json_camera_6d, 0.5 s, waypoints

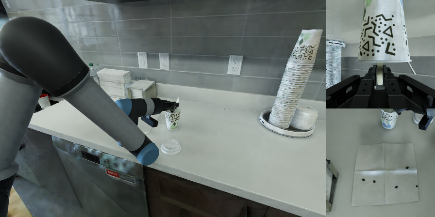R 56 -20 783, 74 -8 67, -65 -33 68, 11. Camera 488, -3 -88 -47
{"arm": {"position": [0.056, -0.020, 0.783], "rotation": [-0.172, 0.939, 0.297, -0.651, -0.335, 0.681], "gripper": 0.011}}

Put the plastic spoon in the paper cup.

{"arm": {"position": [0.054, -0.020, 0.781], "rotation": [-0.177, 0.939, 0.296, -0.652, -0.337, 0.680], "gripper": 0.026}}
